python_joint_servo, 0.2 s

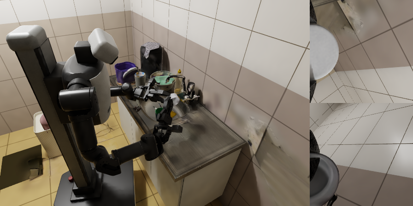R joints -8 -15 21 -92 -77 25 47, 448 45 253, 38 79 48, 62 17 -77, 5. L joints 15 16 -4 -120 77 20 -11, 471 77 227, 81 -56 15, -38 -32 87, 83. Camera 228 -883 936, 11 79 -60, 99 -13 0
right.servo_j([-0.133, -0.260, 0.371, -1.603, -1.343, 0.428, 0.827])
right.gripper.move(0.005)
left.servo_j([0.267, 0.280, -0.073, -2.097, 1.341, 0.350, -0.195])
left.gripper.move(0.083)

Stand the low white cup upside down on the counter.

right.servo_j([-0.132, -0.263, 0.377, -1.603, -1.347, 0.426, 0.827])
right.gripper.move(0.000)
left.servo_j([0.264, 0.280, -0.072, -2.094, 1.343, 0.351, -0.196])
left.gripper.move(0.042)
